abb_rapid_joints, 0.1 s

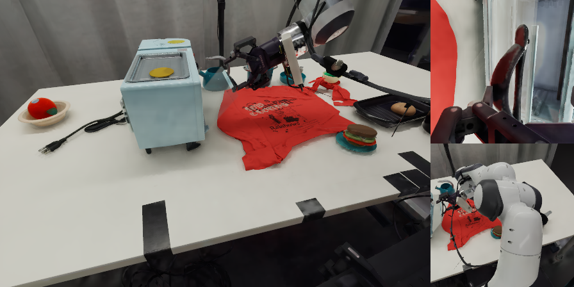R joints -35 45 34 -98 56 126 -37, 699 108 154, 21 88 -43, 10 41 90, 88. Camera 137 378 391, 73 -28 -62, -38 -93 -3
MoveAbsJ [-35.4,45.2,33.6,-97.8,55.7,126.2,-36.9], vmax, fine, tool0;
g_MoveTo 88.3;

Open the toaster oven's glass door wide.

MoveAbsJ [-33.3,44.8,32.3,-98.1,53.1,129.2,-34.6], vmax, fine, tool0;
g_MoveTo 88.5;
